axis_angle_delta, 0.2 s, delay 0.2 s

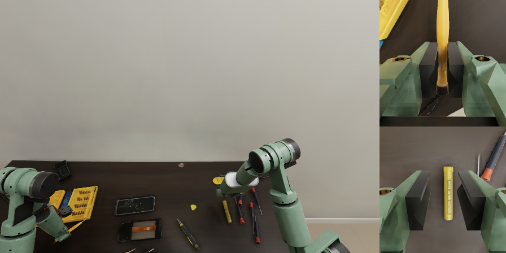R 496 -148 113, 34 4 -94, 10 -100 -1, 25. L 374 430 72, 8 8 -99, -65 -75 -11, 8. Base. Camera 100 2 742, 80 0 -61, 0 -100 1

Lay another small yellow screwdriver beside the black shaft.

right position: 0.0 -0.1 0.7; gripper: 2.4
left position: -5.3 -9.0 -3.0; rotation: -0.34 0.11 -0.93 18.9; gripper: 0.0
base: 0.0 0.0 -0.2
